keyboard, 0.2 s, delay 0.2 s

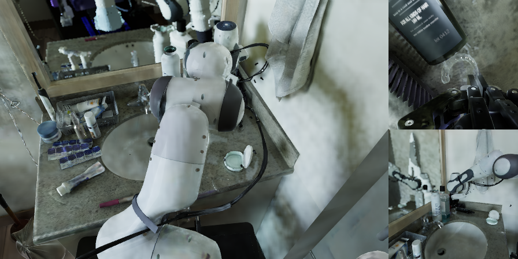R 142 818 969, 8 98 19, -91 0 40, 6. Camera 853, 1 75 66, 100 -1 0

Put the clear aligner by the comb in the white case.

> a4 r14 s28 k1 e1 j1 x6
